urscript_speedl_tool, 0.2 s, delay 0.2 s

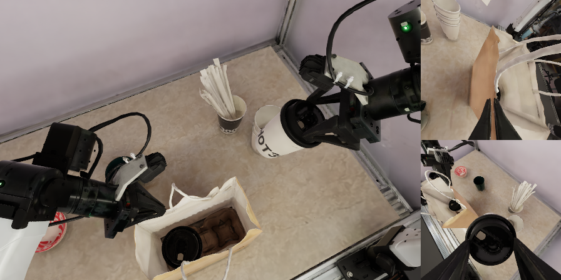R 170 383 227, -64 76 15, 27 3 96, 70. L -96 506 101, 77 63 -3, 35 -46 -82, 7. Camera 762, 0 90 44, 100 0 0

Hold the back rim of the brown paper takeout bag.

speedl(in_tool([0.018, -0.057, -0.004, 0.21, 0.12, -0.23]), a=5) # right
rq_move(80) # right
speedl(in_tool([0.000, 0.000, 0.000, 0.03, -0.01, -0.02]), a=5) # left
rq_move(250) # left
